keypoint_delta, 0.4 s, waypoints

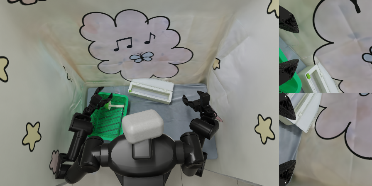R 331 1155 373, -22 58 79, 96 -1 27, 92. L -244 1187 402, 39 50 78, 79 25 -56, 63. Camera 1388, -1 95 31, 100 1 0

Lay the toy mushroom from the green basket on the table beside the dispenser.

L484499483485555428544543464
